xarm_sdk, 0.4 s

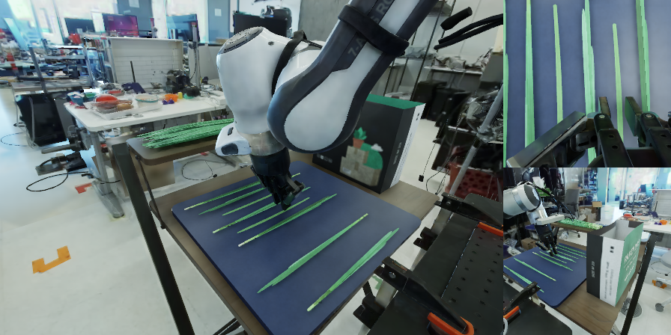R 601 85 40, 1 -38 -92, -100 1 -1, 23. Camera 290 437 361, 68 -57 -46, -62 -78 4
arm.set_servo_cartesian([601.4, 85.0, 39.5, -179.2, -22.4, -90.8])
arm.set_gripper_position(220)

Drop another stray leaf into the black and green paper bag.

arm.set_servo_cartesian([593.4, 55.9, 46.1, -180.0, -22.1, -88.9])
arm.set_gripper_position(217)
